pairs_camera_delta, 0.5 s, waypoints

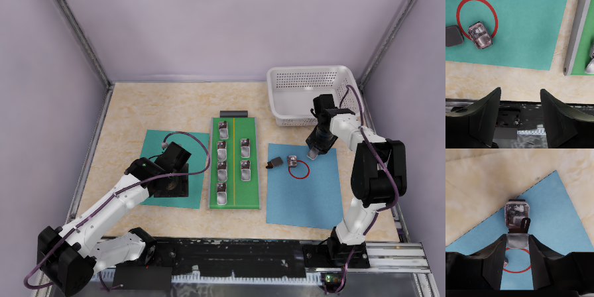R 351 0 1036, 25 24 94, 75 56 -35, 33. L -153 140 891, 3 15 99, 100 -2 -3, 55. Camera 954, -3 -51 -86

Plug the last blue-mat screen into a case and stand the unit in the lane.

R: position x=-3 y=+17 z=+21 rotation rx=-3.2 ry=-0.5 rz=+0.4 grip=-15 | L: position x=+0 y=-1 z=+0 rotation rx=+0.1 ry=-0.2 rz=+0.3 grip=-1
